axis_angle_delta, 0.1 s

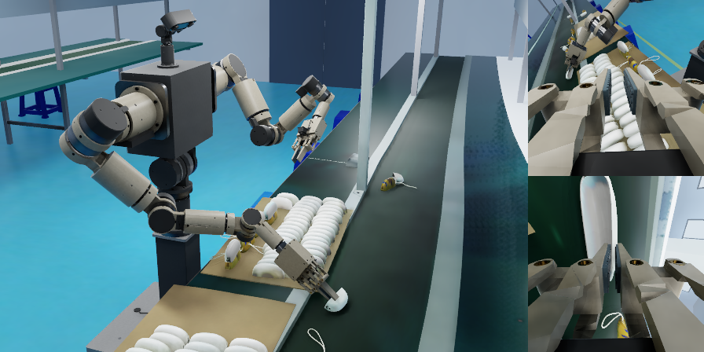R 652 -332 15, 82 -18 -55, 53 -12 84, 4. L 404 147 235, -10 -87 -48, -90 29 -32, 13. Camera 948 -1674 861, -32 88 -34, 94 34 0

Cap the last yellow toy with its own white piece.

right position: 0.1 0.0 0.2; rotation: 0.07 0.82 0.56 0.1; gripper: 0.0
left position: 0.0 0.0 0.0; gripper: 1.4
